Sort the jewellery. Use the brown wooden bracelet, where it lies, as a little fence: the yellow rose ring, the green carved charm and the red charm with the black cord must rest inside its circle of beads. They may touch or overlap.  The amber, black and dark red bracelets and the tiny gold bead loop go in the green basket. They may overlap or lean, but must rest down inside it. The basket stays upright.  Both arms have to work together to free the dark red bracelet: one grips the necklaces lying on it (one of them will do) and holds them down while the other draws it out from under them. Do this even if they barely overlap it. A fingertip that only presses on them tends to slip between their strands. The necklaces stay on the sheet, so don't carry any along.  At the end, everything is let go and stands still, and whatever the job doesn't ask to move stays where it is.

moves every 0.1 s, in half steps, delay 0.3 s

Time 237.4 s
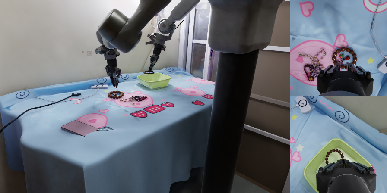C521 R511581575471595508529500596007e596443549 L463585509503597523426487566021e487508403

R503544497
R501524499500500500514
R501512499500500500512
R500504500501500501510
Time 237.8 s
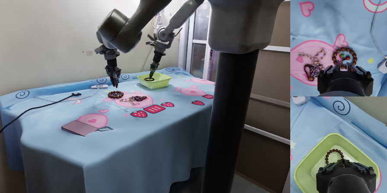C521 R512593575472596508528500596007e592451547 L463585509503597523426487566021e487508403

hold
R501504499
hold
hold
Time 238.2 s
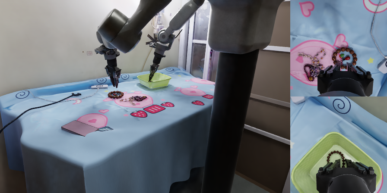C521 R511594575472595509528500596017e591453547 L463585509503597523426487566021e487508403

R500486503
R499470501
R499448501e501452504
R500438503e504442504
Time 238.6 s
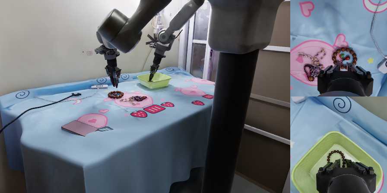C521 R512595575472595509528500596017e591452547 L463585509503597523426487566021e487508403

R498434507
R497438506
R495462477500488500500
R492484447500474503500
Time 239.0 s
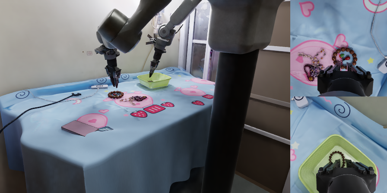C521 R512586575472595509528500596017e592445548 L463585509503597523426487566021e487508403

R492498426498466504500
R492500423497466503500
R489496426497466503500e485482492
R488496427498466504500
